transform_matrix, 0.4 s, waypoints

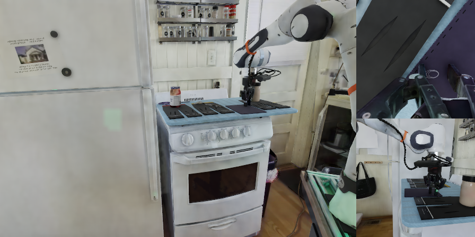R 540 367 61, -1 0 -100, -93 38 1, 35. Camera -641 331 311, 88 37 -28, 38 -92 -4
matrix: -0.375 -0.927 -0.007 0.540 -0.927 0.375 0.004 0.367 -0.001 0.008 -1.000 0.061; gripper: 0.035

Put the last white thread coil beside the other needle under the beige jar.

matrix: -0.367 -0.930 -0.002 0.546 -0.930 0.367 -0.003 0.369 0.004 0.001 -1.000 0.055; gripper: 0.000
